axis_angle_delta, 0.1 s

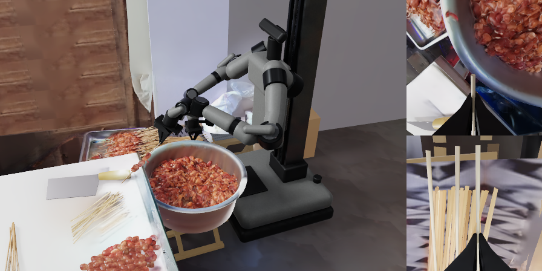R 228 -335 252, 0 -2 -100, 2 100 -2, 2. L 493 73 573, 36 -10 -93, -67 66 -33, 2. Camera 825 1505 1601, -28 -78 -56, -94 33 0

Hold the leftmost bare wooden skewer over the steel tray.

right gripper: 0.0
left position: 0.4 -1.9 0.7; rotation: -0.29 -0.96 -0.04 1.8; gripper: 0.0
